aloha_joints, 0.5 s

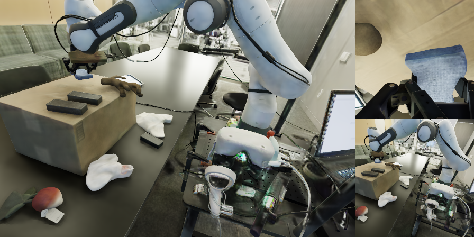R joints 23 46 -26 -78 4 139 39, 812 12 323, 31 -22 -93, 57 82 0, 53. Camera 175 671 644, 17 -84 -52, -95 -29 14
[0.393, 0.799, -0.445, -1.362, 0.067, 2.421, 0.684, 0.60]

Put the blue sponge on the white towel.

[0.395, 0.596, -0.474, -1.621, 0.058, 2.468, 0.591, 0.16]
